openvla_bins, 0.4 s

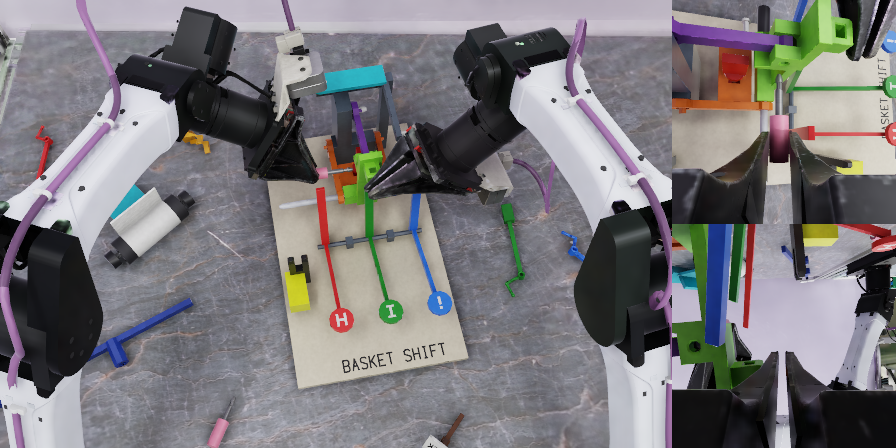R 53 -41 792, -65 53 54, 27 83 -49, 5. L -32 -71 823, 85 23 47, 17 74 -66, 13. Camera 868, -1 -42 -91

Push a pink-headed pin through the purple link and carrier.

128 128 128 128 128 128 15 127 127 129 129 128 126 0
